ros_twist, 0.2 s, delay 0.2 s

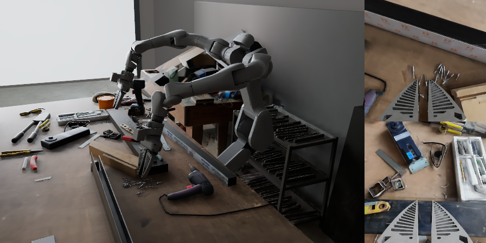R 620 -502 134, 39 3 -92, 8 -100 0, 30. L 658 315 74, 33 11 -94, 35 -94 2, 21. Camera 977 1679 822, -33 -88 -34, -94 35 0

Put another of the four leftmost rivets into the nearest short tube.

right_twist: {linear: {x: 0.000, y: 0.000, z: 0.000}, angular: {x: 0.00, y: 0.00, z: 0.00}}
right_gripper: {position: 0.030}
left_twist: {linear: {x: -0.010, y: 0.035, z: -0.030}, angular: {x: 0.02, y: 0.06, z: 0.06}}
left_gripper: {position: 0.022}
